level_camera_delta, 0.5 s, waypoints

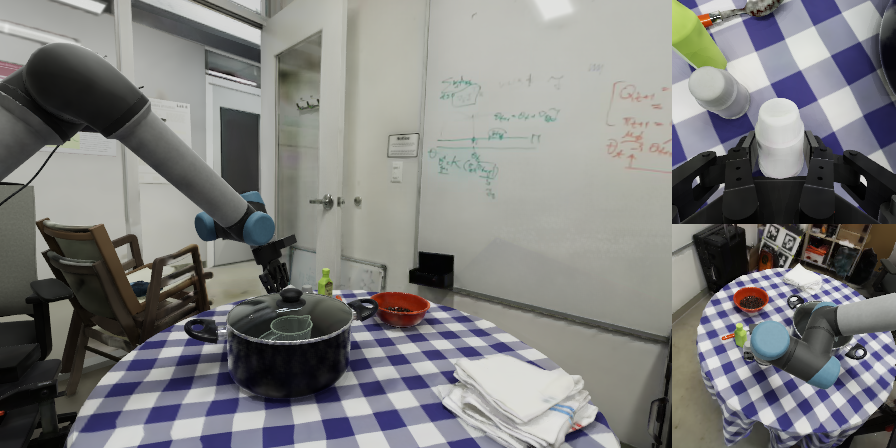R -141 317 884, 35 93 -8, -22 -1 -98, 40. Camera 369, 0 12 99, 100 -2 0

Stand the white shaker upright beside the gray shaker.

R489507531486499436460
